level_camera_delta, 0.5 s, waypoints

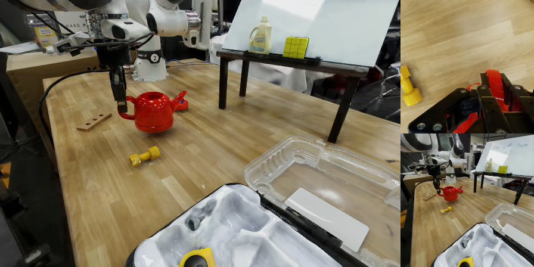R -204 229 527, -3 100 0, -30 -1 96, 15. Camera 318, 0 51 86, 100 0 0

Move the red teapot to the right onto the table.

R505523500500499496485
